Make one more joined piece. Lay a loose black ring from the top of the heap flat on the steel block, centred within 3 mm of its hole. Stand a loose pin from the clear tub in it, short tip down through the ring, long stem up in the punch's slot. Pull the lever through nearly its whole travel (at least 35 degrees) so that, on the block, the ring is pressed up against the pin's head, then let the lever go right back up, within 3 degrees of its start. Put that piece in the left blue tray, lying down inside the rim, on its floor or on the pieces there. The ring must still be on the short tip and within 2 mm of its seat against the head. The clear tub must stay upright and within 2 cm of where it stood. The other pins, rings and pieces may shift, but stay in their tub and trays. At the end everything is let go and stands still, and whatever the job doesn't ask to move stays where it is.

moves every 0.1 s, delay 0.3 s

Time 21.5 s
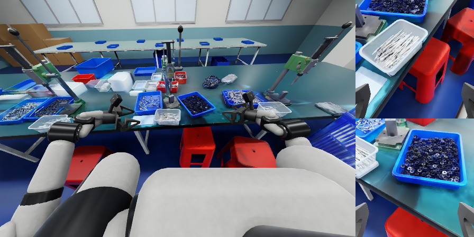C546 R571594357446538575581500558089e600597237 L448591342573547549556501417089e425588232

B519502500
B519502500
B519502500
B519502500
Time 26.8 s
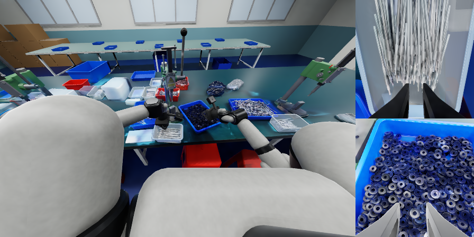C546 R546622381456557569585501553026e595594267 L483620346502600500493500400013e423554283

R499504501 L503506504
R500504501 L502507501
R500503501 L502507501
R500503501 L502509500
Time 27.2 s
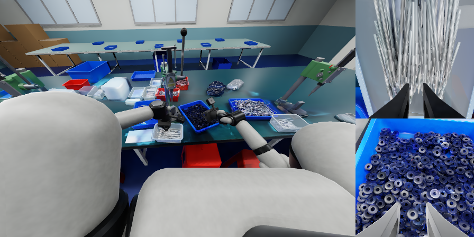C546 R546625381457557569585500553026e594594268 L483625347501600500494500400013e426554285

R499503501 L503508500
R499503501 L503508500
L502504500
L501502501
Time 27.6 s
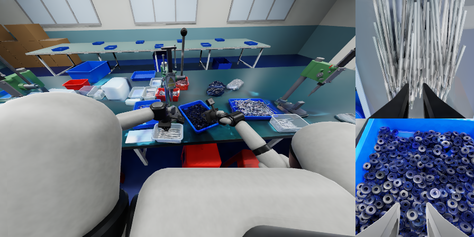C546 R546626382457557570585500553026e594594268 L483628347501600500494500400013e426556285

hold
hold
hold
hold
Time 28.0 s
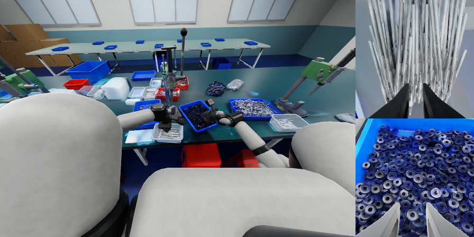C546 R546626382457557570585500553026e594594268 L484629347501600500493500400013e426557285

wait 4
R500502500 L500501500
R500505501 L500503501
R499507500 L500504501
R499507500 L500504501
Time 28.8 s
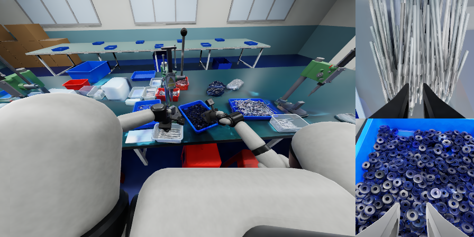C546 R546627382457557570585500553026e593594268 L484629347501600500493500400013e427557285

R499504500
R500505500 L499501501
R499506500 L499502502
R499505499 L499502502
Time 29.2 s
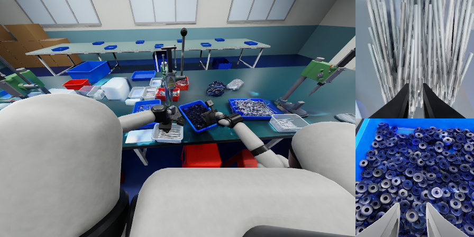C546 R546629382457557570585500553026e593595268 L484631347501600500493500400013e427558285

R499502499
L500498501
L500497501
L500497501
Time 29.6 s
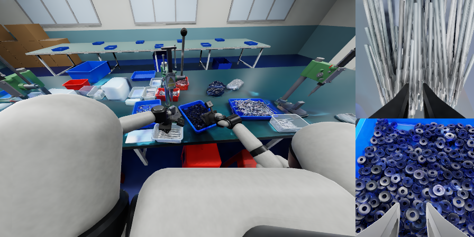C546 R545631383457557570585500553026e592595268 L483632347501600500493500400013e427558285

L500498501
L499498501
L500498501
L500498501
L499498501
L500498501
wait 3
R500500500 L500500500
R500502500
R500503500 L500502500
R500503500 L500503501
R499503500 L500505501
R499503500 L500505500
R498502500 L500503500
